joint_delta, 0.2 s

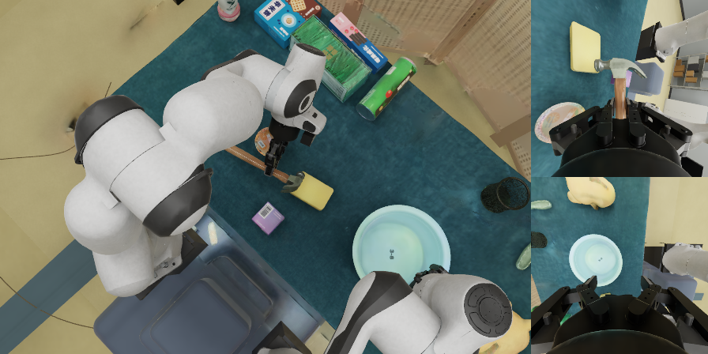R joints -1 -40 0 -153 0 112 44, 331 -256 317, -2 1 -100, -100 0 2, 85. L joints -28 13 24 -130 -22 102 37, 355 156 141, -62 -26 -74, -71 -21 67, 20. Camera 174 -7 1238, 14 14 -98, 71 -71 0

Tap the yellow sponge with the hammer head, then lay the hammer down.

L502566479549446483488480
